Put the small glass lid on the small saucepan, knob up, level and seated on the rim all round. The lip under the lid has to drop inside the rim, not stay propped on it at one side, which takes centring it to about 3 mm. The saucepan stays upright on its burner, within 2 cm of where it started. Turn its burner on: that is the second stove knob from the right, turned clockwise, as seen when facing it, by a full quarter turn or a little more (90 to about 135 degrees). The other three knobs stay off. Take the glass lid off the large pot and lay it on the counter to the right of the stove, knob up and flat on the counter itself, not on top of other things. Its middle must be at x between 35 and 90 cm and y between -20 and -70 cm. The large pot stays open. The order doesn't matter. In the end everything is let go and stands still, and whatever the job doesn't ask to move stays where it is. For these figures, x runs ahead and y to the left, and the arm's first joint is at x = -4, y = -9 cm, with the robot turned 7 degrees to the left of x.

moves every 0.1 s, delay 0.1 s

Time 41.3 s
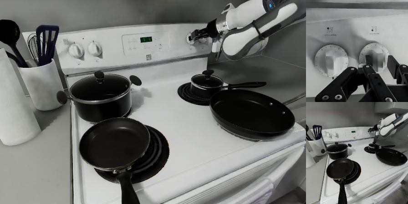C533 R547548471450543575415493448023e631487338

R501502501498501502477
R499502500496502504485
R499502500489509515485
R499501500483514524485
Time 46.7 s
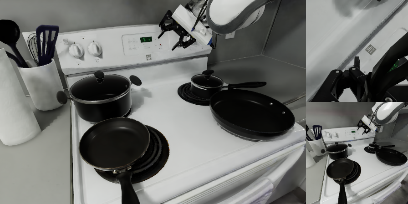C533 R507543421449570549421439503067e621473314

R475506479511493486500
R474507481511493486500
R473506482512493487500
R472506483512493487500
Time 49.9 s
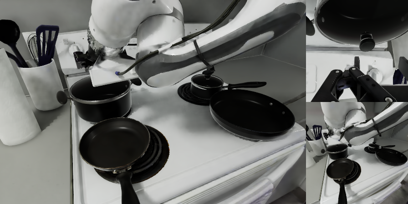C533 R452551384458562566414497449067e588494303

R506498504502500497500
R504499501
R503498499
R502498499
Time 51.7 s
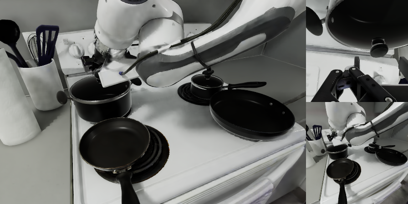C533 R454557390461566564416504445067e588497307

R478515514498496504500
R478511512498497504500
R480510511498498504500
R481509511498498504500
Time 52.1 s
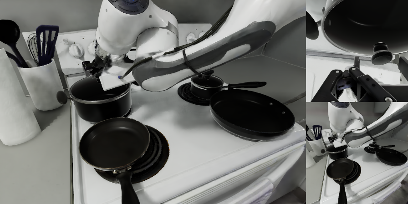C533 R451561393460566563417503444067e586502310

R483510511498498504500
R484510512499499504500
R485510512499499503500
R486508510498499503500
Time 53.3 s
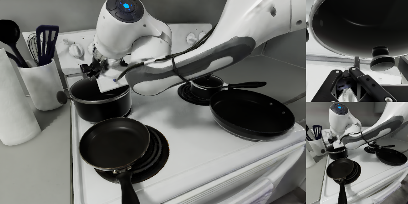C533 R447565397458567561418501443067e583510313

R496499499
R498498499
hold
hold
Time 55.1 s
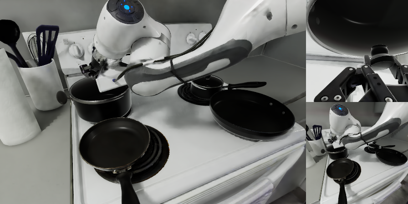C533 R446565397456566561419500442035e583511314

R501500498500501500465
R501499498500501500465
R500491498500501500465
R500484499
R500473498
R500463498
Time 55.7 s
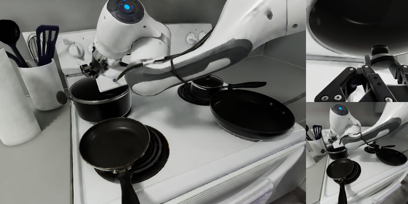C533 R446565397457566561418500442035e583511313

R500455495
R500449493
R512447494501497501490
R524449496501495501490
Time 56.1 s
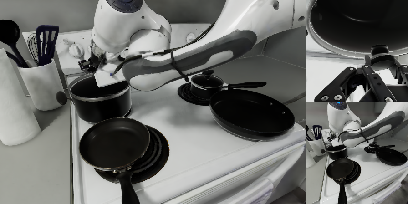C533 R447559395457567561418500443035e585507313

R539456503502492501490
R547461509502489502490
R552466513502488502490
R554470513502487502490
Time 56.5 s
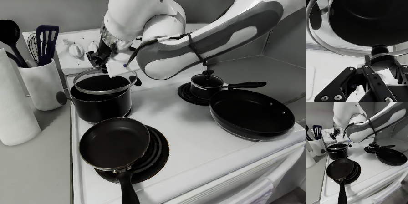C533 R457554396453568557422499437035e592495313

R553470511502487502490
R549470509502487502490
R547469510503490503490
R546468513503494503490
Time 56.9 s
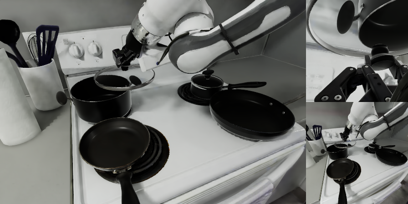C533 R473555400448569551429500429035e604485315

R544468515503497503490
R543468518503500504490
R542467520503502504490
R540466521504504504490
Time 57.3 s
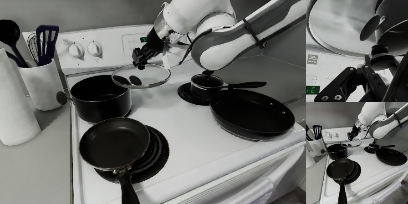C533 R487555404449569551429500429035e612478314

R540466524504505504490
R541465526505506505490
R540465527505506505490
R540465528505507505490
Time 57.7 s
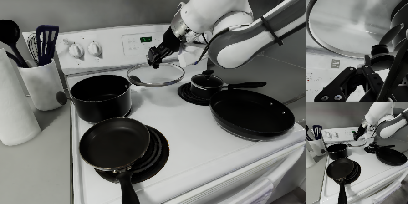C533 R501556408452570553425500434035e617474312

R540465528505507505490
R538464527505506505490
R538464527505506505490
R538464528506506505490
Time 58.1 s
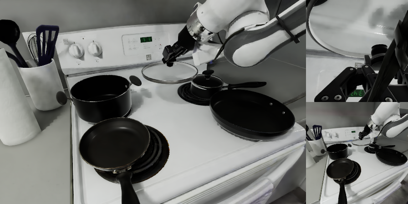C533 R515556414457570556420500439035e622471310

R538464529506506505490
R538464529506507504490
R538464530506507504490
R536463529506506504490
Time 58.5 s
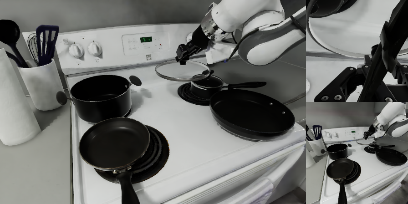C533 R529557419461570560416500446035e626469309

R536463530506506504490
R537463531506506504490
R537463531507506504490
R537463532507506504490
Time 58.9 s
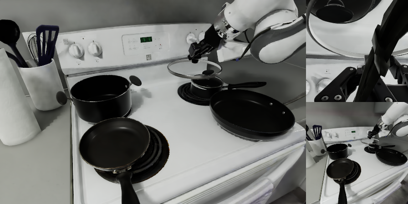C533 R542557424466571562412500452035e630467308

R537463532507506504490
R536463532507506504490
R537462532507506504490
R537462533507506503490
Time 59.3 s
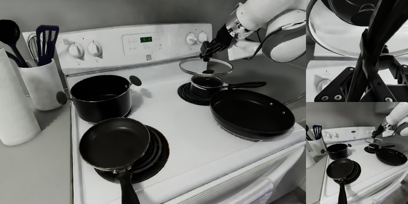C533 R556557430471571565409499459035e634466307

R537462533507505503490
R537462534508505503490
R538462534508505502490
R538463535508505502490
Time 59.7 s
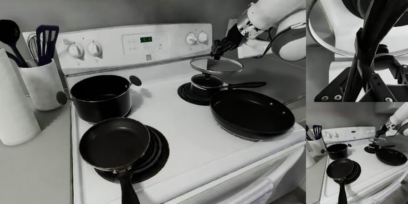C533 R571557436476570567406499467035e637466307

R538462535507506502490
R538462535508505502490
R538462535508505502490
R539462536508505502490
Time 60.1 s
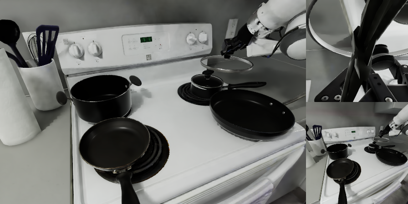C533 R582558440481570568404499474035e639466308

R540462537508505501490
R539462537508505501490
R538464540508505501490
R537466543507504501490
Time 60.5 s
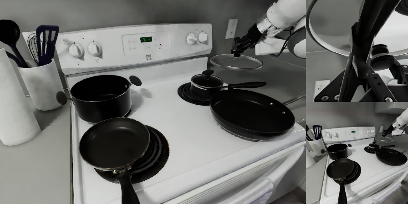C533 R596558445486570570402499481035e641466309

R535468545507504501490
R531473550508503500490
R527477554508503500490
R524479559508503500490
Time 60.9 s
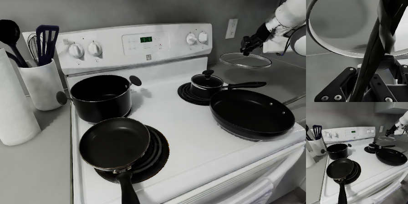C533 R609559451491571570401499488035e642467312

R522480564508503500490
R522480567509503500490
R521479567509503500490
R522480568509503500490
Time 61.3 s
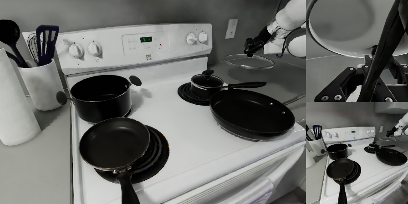C533 R618563460495571570400499494035e642470319

R523480569509503500490
R523480568509503499490
R523482568508503499490
R524483568508503499490
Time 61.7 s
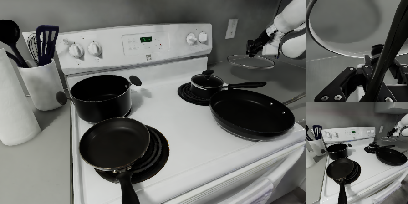C533 R627567471499570571400499500035e642475327

R523485567508503499490
R520494561507502499490
R517502556507501499490
R512507551507501499490
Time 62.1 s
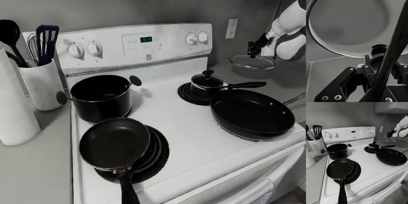C533 R635573480503570571400499504035e642482335

R507512545507500500490
R502511541508499500490
R500507538508498500490
R499501535509498500490
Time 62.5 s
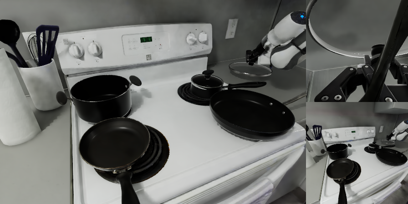C533 R637586484503571570400499505035e642489342

R498490534509498500490
R498486532509499500490
R497484531508499499490
R497485529508499500490
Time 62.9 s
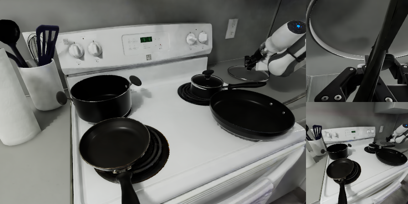C533 R638591486503570571400499505035e641493346

R496488527507499500490
R497491526507499500490
R497494525506499500490
R497497524506499500490
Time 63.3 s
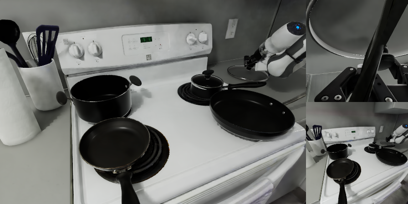C533 R638590487503569572400499504035e641494346

R497500523505499499490
R497500522505500499490
R497500521504500499490
R497500520503500499490
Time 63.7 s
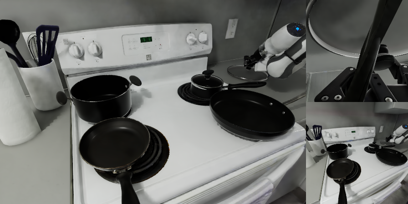C533 R638590488503568574400499505035e640495347

R497500519503499499490
R497500519503499499490
R497500518503499499490
R497500517
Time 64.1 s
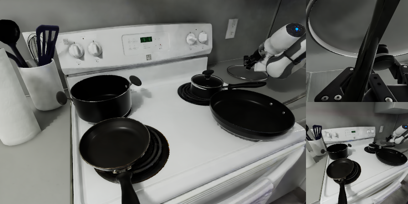C533 R638590489503567574400499505035e640496348

R497500514
R497500510
R498500506
R499500503
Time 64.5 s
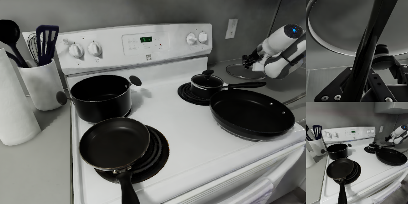C533 R637590493503565576400500504035e640499349

hold
hold
hold
hold
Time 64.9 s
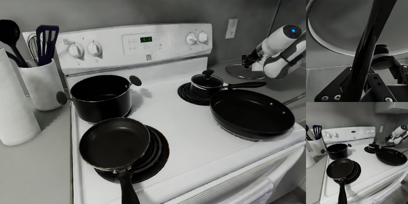C533 R637590493503565576400500504035e639499349

hold
R500500499499500500540
R500500499499500500540
R500500499499500500540
R499495500500500501540
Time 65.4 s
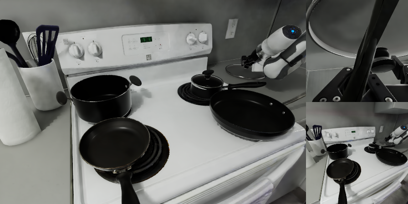C533 R637592492503566575400500504051e639500350

R500481498501500501537
R500470494501500500528
R501461488501500500520
R500455481500500500512
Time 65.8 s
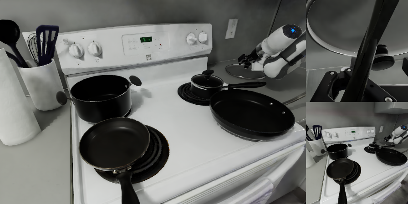C533 R637588494503565576400499504086e640498348

R500454475
R499454470
R499457468497499499500
R499460468497499499500
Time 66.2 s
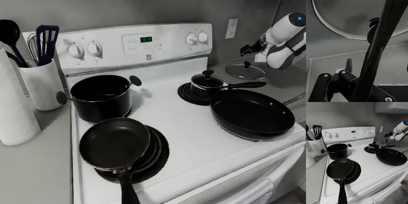C533 R637575491503564577400498505089e641491343

R500473472498498498500
R501484477498498498500
R502494481498498498500
R501498485
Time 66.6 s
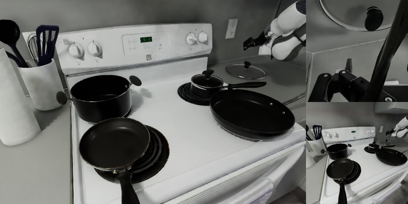C533 R637568488503565576400498505089e642485339

R501498487
R501497488
R501496490
R501496492
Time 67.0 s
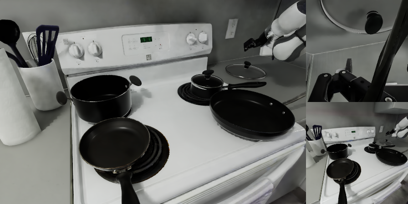C533 R636569485503565576400499504089e642484337

R501497495
R501499498
hold
R500501502
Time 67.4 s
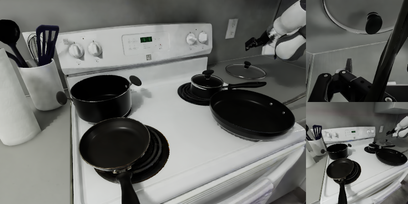C533 R637568484503566575400500504089e642482336

R500501503
R500501503
R500501503
R500501503
R500501503
R500501503
R500501503
R500501503
R499501503
R499500503
R499500503
R499499503
R500499502
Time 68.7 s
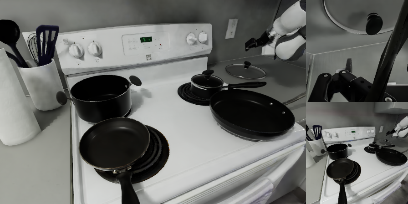C533 R637568484503566575400500504089e642482336

hold
hold
hold
hold
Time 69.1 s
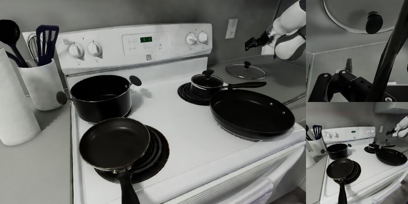C533 R637568485503566576400500504089e642483336

done
